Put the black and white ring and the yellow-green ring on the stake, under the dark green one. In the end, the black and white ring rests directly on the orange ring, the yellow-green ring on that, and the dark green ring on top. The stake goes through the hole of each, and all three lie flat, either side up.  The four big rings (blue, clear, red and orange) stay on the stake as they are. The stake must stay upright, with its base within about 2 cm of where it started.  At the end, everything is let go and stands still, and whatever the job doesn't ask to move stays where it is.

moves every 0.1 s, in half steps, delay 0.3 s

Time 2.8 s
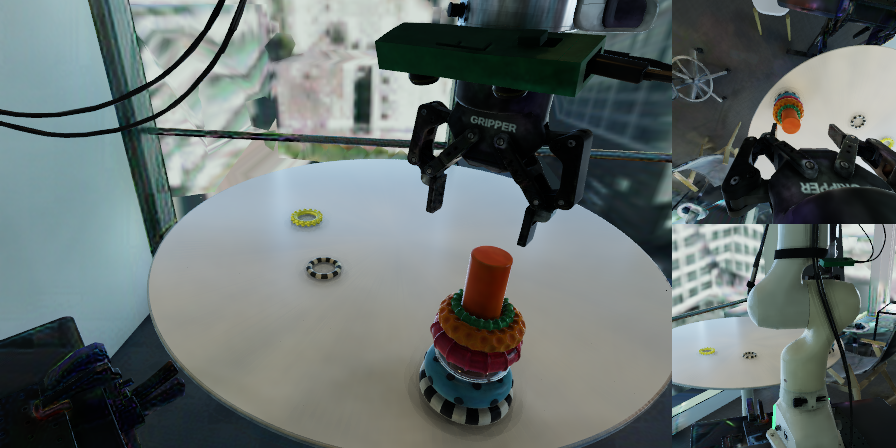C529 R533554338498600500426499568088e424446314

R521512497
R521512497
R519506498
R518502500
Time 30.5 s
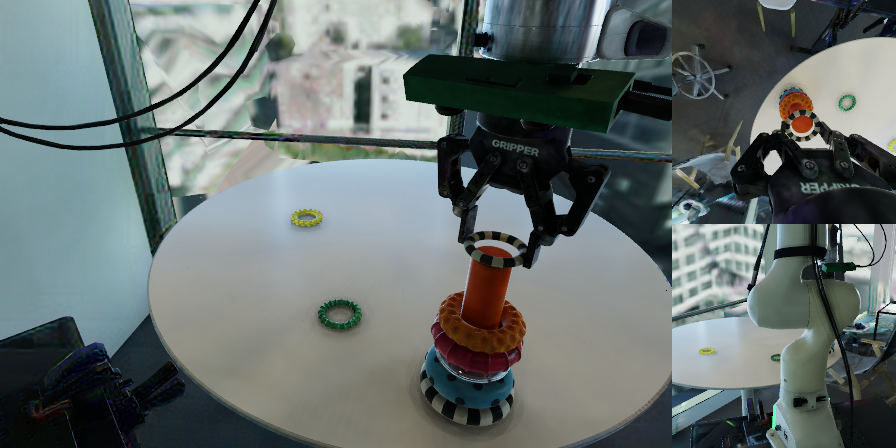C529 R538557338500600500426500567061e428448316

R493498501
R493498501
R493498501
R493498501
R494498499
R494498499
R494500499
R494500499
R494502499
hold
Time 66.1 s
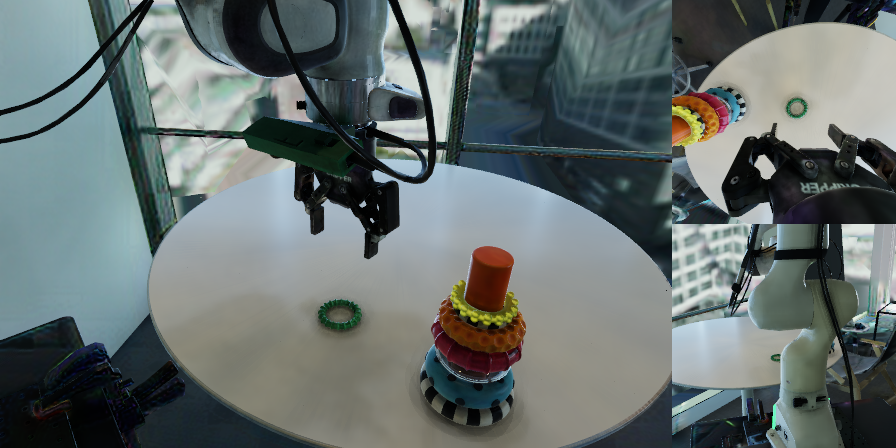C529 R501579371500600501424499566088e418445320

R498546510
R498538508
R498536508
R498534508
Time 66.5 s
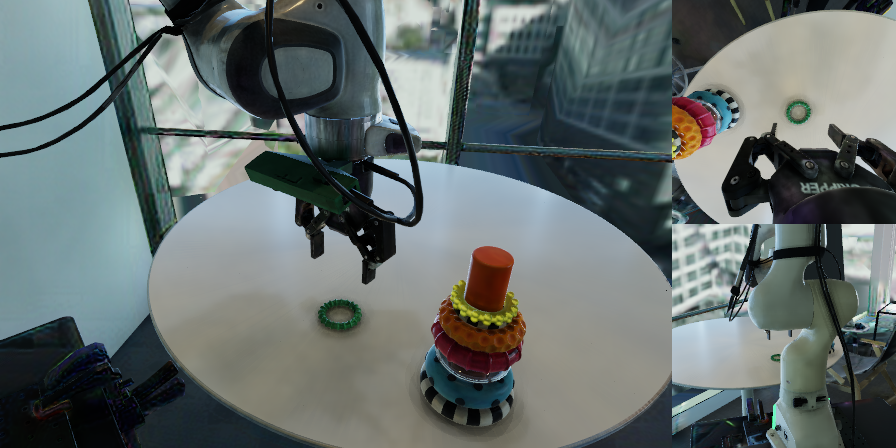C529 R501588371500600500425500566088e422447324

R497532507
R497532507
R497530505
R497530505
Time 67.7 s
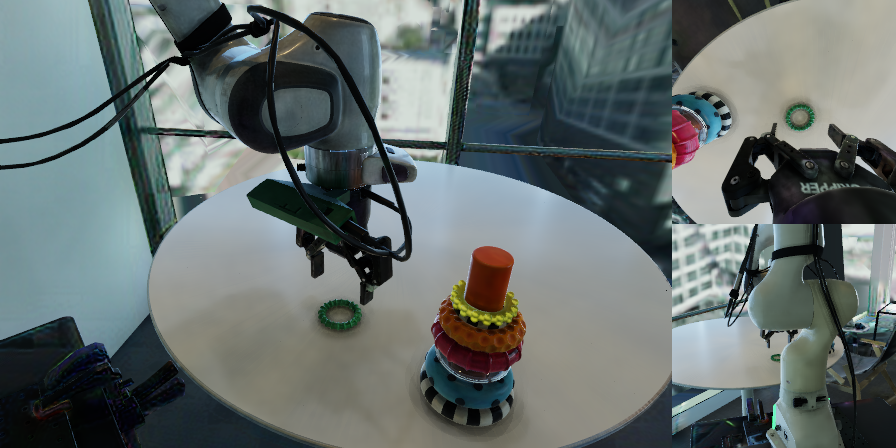C529 R501596371500600500426500567088e426450328

R504502500
R504500500
R504498502
hold
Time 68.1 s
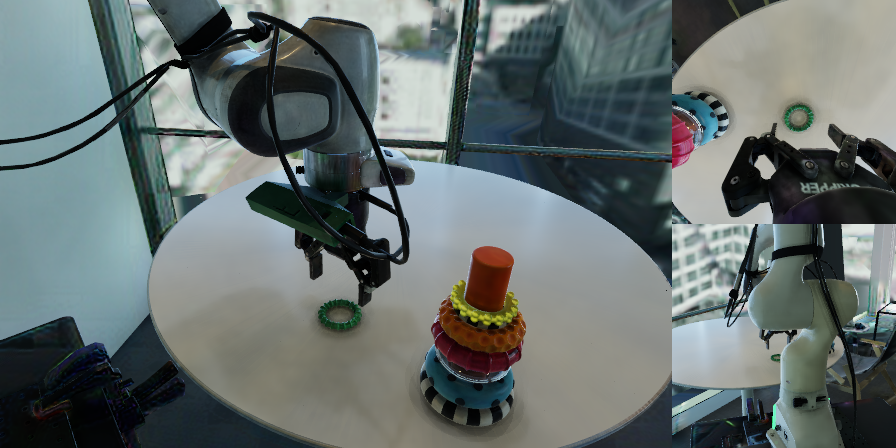C529 R500597372500600500426500567088e427451329

hold
hold
hold
hold
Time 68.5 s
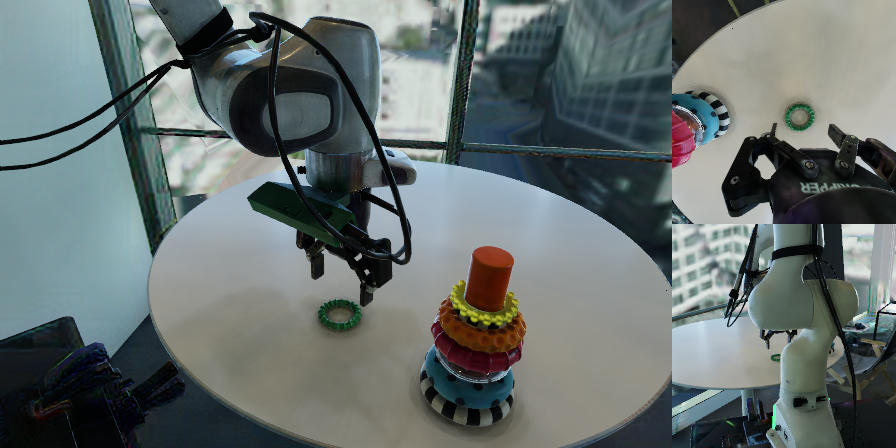C529 R501596372500600500426500567088e427451329

R498516499
R497530501
R499534502
R501536503
R504532502
R504528502
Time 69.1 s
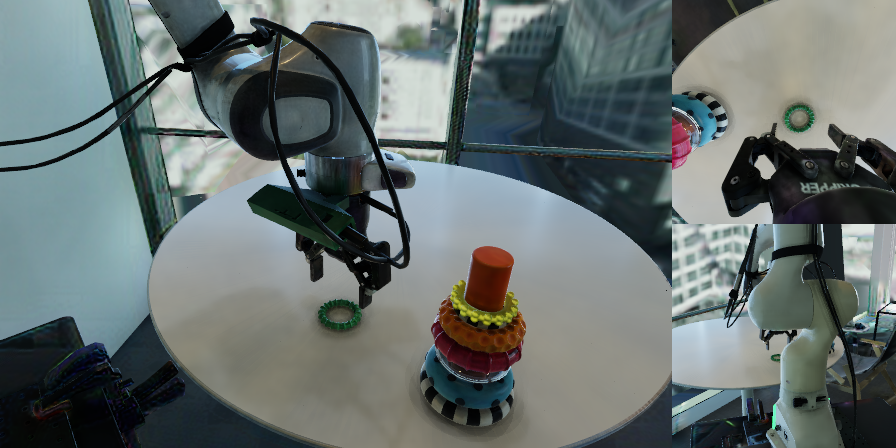C529 R500599372499600500426500567088e428452330

R504518500
R504514500
R504514502
R504516502
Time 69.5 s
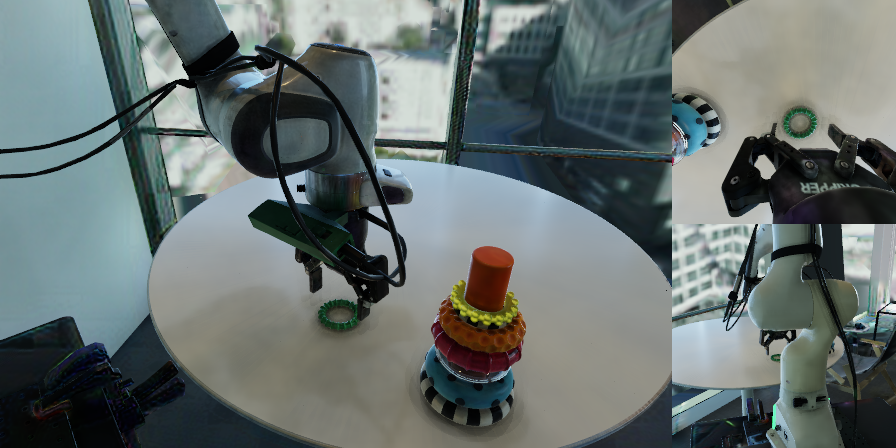C529 R500604372499600499426500567088e430454332

R504516502
R504512502
R504508502
R504502502
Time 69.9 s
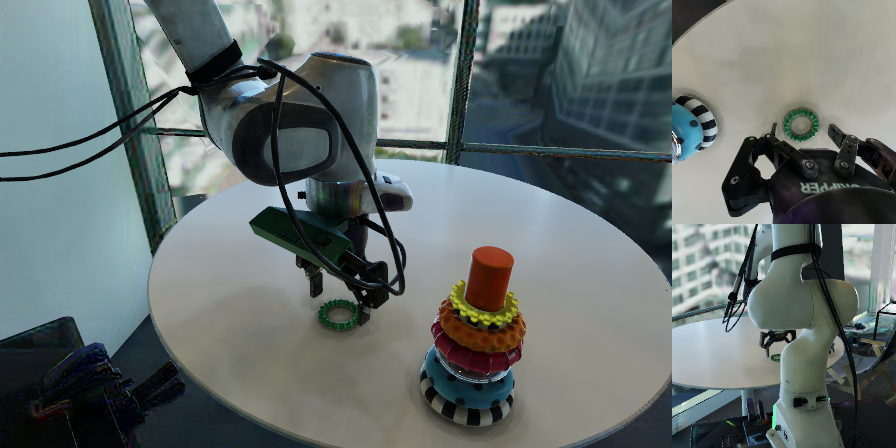C529 R500606372499600499426500567088e432455333

hold
hold
hold
hold
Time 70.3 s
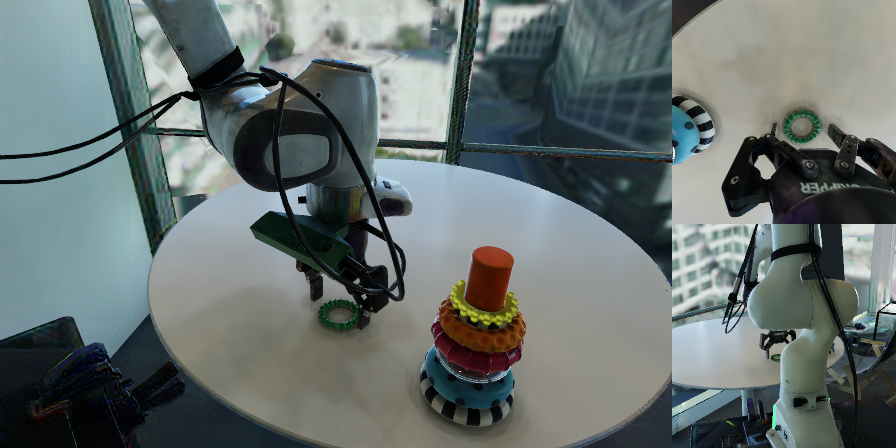C529 R500607372499600499426500567088e432456333

hold
hold
R498500499500500500460
R498500499500500500460
R498500499500500500460
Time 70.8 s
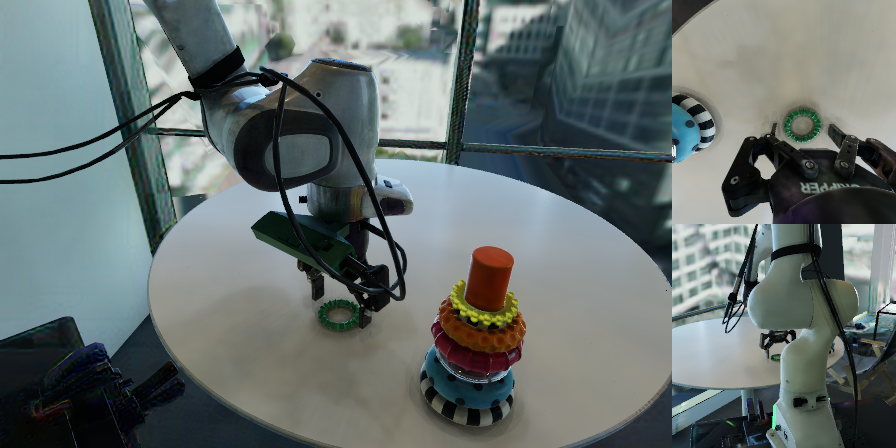C529 R501606372500600500426500567086e433456333

R498500499500500500460
R498500499500500500460
R498500499500500500460
R498500499500500500460
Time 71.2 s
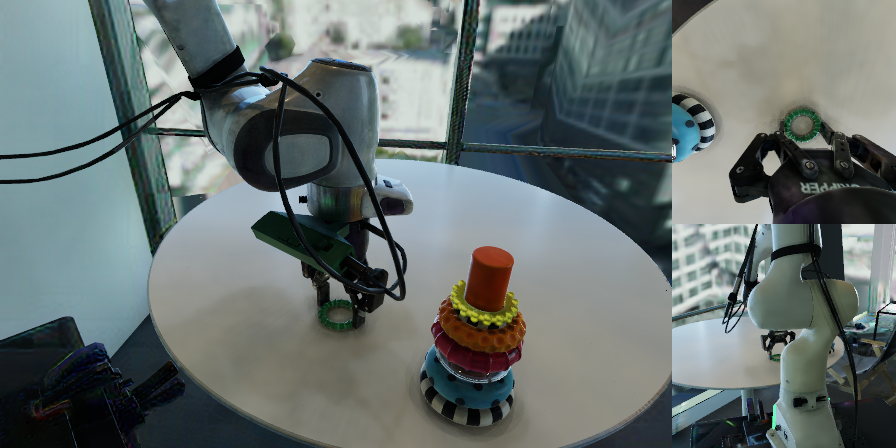C529 R501606372500600500426500567063e432456333

R498500499500500500460
hold
hold
hold
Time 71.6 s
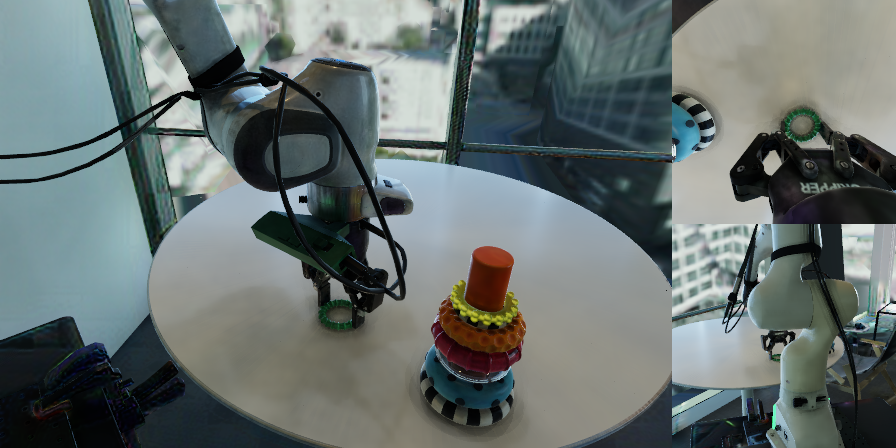C529 R501606372500600500426500567063e431455332

hold
R498466499
R498430499
R497386496
R494348493
R496328485
R497320479
R506326469
R514334460496504500490
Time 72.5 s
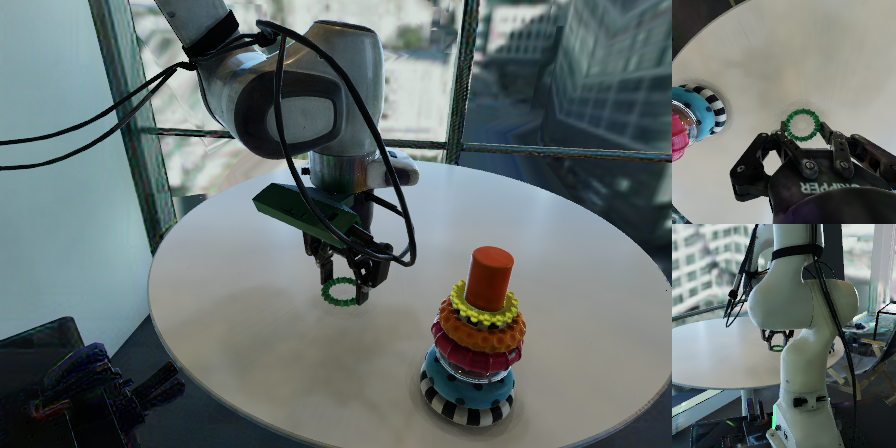C529 R503588374500600502425499566063e424449325

R535350446493506501490
R552364432493506501490
R565400424493504501490
R571428421493502501490
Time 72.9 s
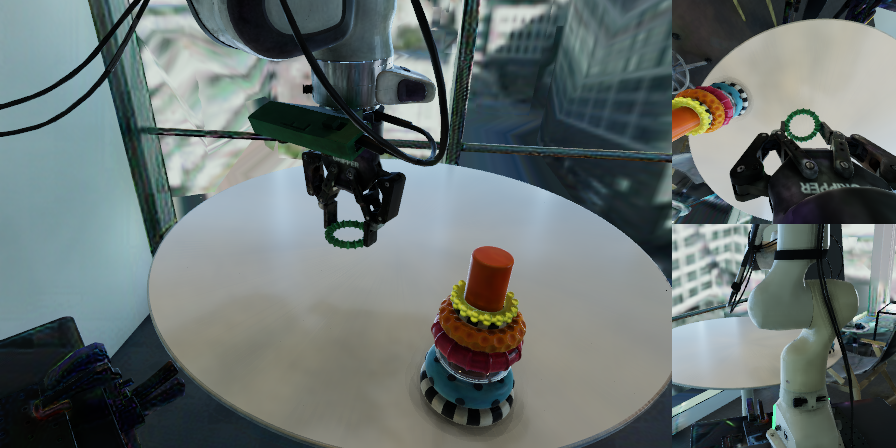C529 R505567371500600503424498566063e415443316

R571452421492500503490
R550470442492500503490
R553480443492500503490
R561486442492500503490
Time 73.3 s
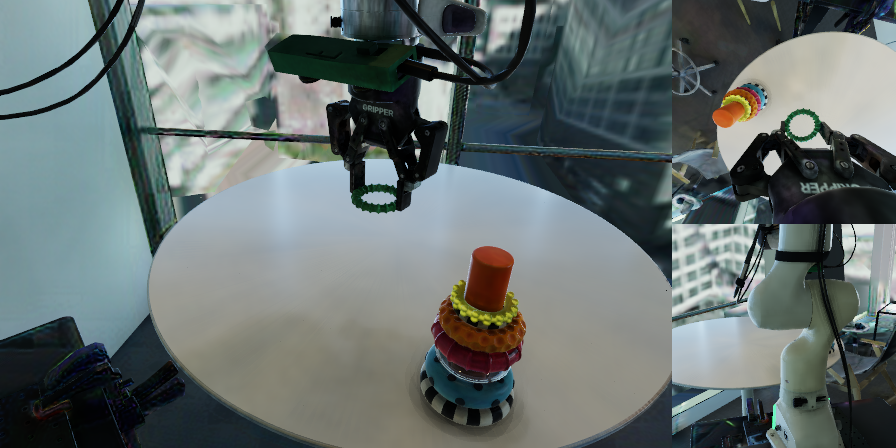C529 R514554360501600503426499567063e412442311

R571488434492500503490
R559492446494500504490
R562494445493500506490
R560496449495500506490
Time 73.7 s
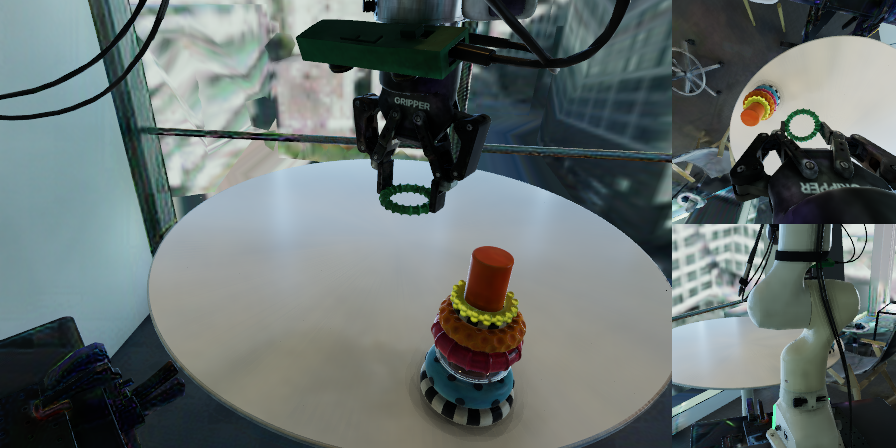C529 R521551353502600503426500567063e415442311

R560496449496500505490
R558496452496500505490
R543496465496500505490
R531504477496500505490
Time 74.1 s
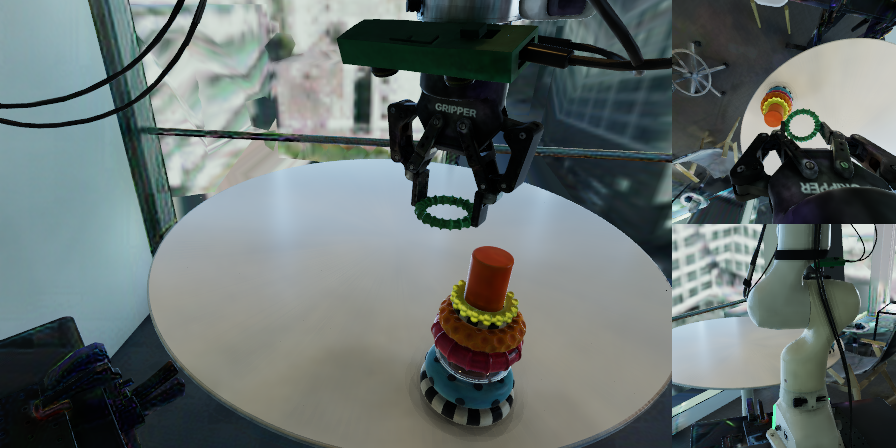C529 R530551344502600502426500567063e420444312

R523512484496500505490
R518516486
R518514486
R520512485
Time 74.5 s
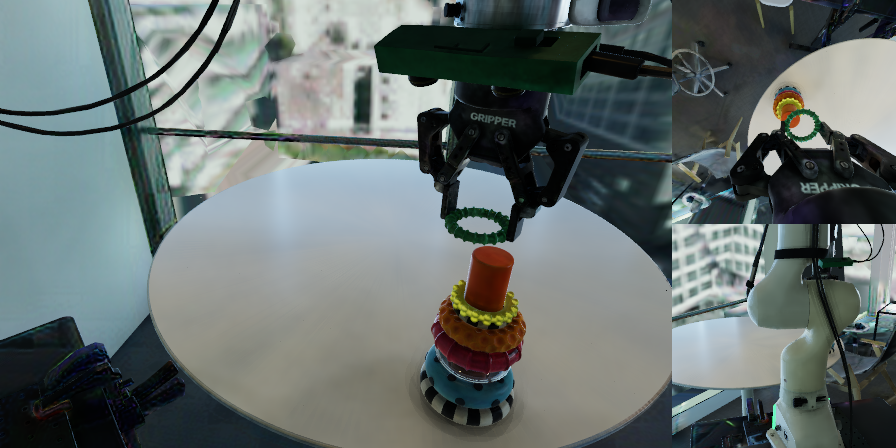C529 R534553341501600501425500566063e423445313

R522510486
R524510487
R524510487
R521506488
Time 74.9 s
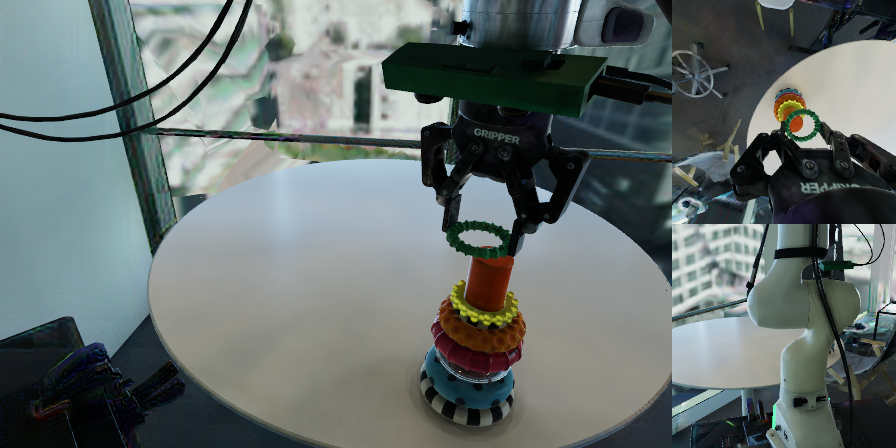C529 R535556339500600500425499566063e425446315

R520500492
R517496493
R516494494
R516492494
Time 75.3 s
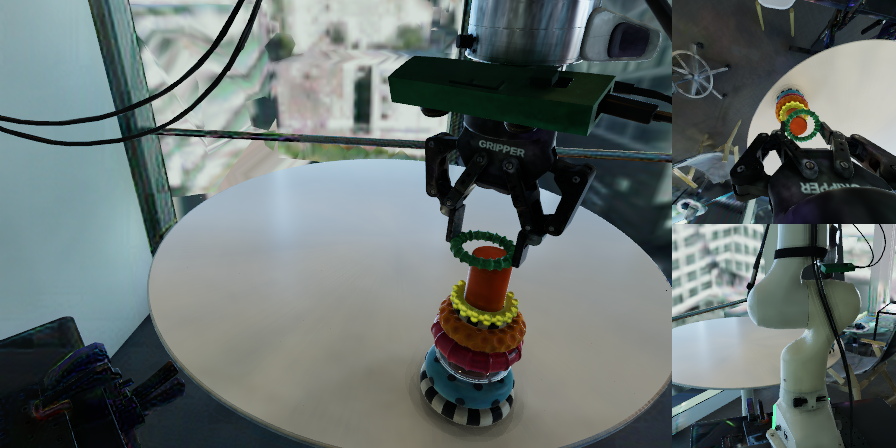C529 R535558338499600500425499566063e426447315

R516494494
R513494495
R508498497
hold
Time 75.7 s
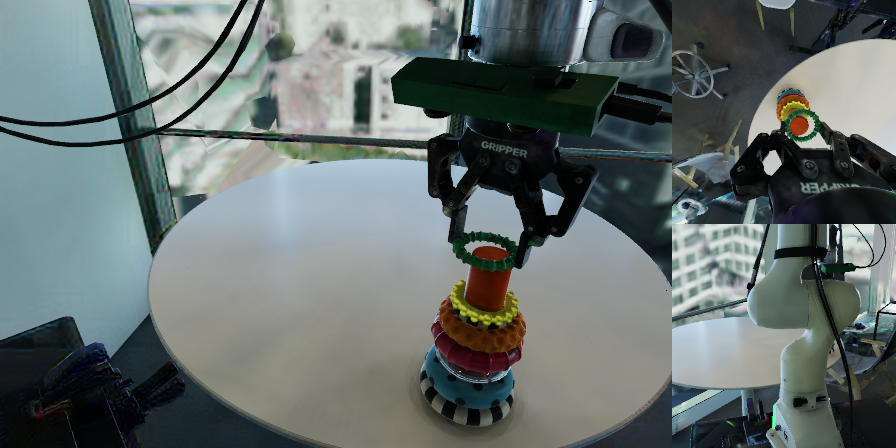C529 R537557338500600500425500567063e427447315

R496500503
R494500504
R493498501
R496498500
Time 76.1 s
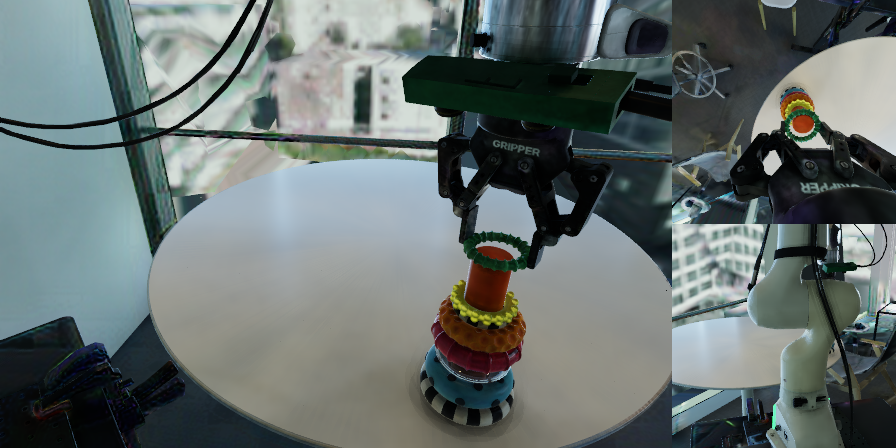C529 R538557337501600500425501567063e427448316

R496498498
hold
hold
hold
